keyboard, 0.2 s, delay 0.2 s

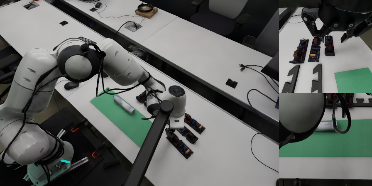R 208 866 324, 15 97 -16, -75 1 -66, 70. Camera 977, 0 82 57, 100 0 0

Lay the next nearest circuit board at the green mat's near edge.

-
